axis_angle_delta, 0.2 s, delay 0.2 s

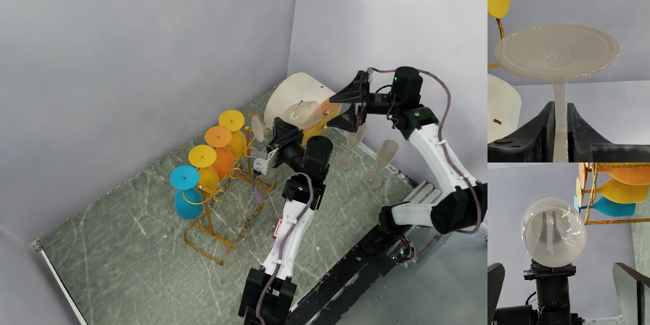R 295 -259 407, 78 62 -10, -8 -6 -100, 87. L 357 -104 414, 100 -3 -3, 2 -8 100, 8. Camera -65 369 1153, 43 -37 -82, -65 -76 0

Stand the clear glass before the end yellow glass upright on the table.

right position: -0.1 1.2 2.0; rotation: 0.71 -0.69 0.17 5.3; gripper: 8.7
left position: -0.1 0.7 1.5; rotation: -0.95 -0.21 0.22 2.9; gripper: 0.0
